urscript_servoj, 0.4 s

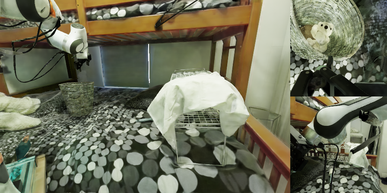R joints 30 23 30 -97 14 156 99, 420 684 424, 9 66 -74, 81 38 44, 78. Camera 226 -500 514, 50 81 -29, 84 -54 -4
servoj([0.5213, 0.4005, 0.5264, -1.6981, 0.2516, 2.7224, 1.7208])
rq_move(19)

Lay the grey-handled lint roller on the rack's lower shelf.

servoj([0.5697, 0.4597, 0.4181, -1.6800, 0.0695, 2.6867, 1.7655])
